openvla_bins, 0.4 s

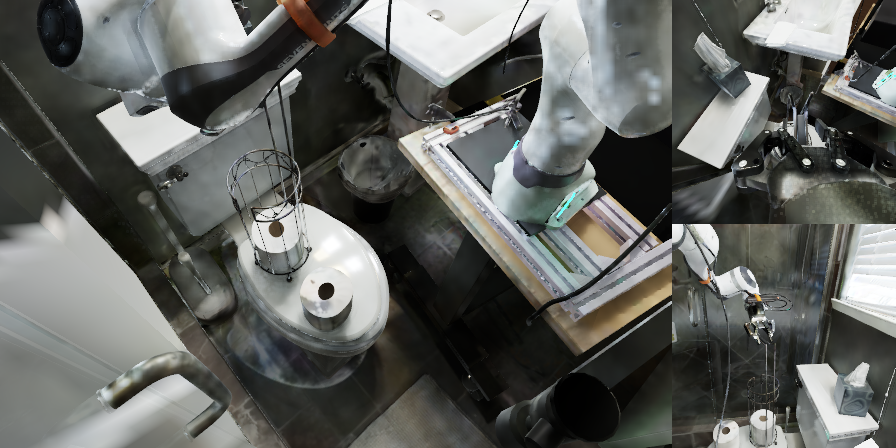R -148 -220 719, 32 -11 94, 87 42 -24, 54. Camera 1161, 0 -53 -85

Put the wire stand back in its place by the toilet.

128 128 128 128 128 128 30
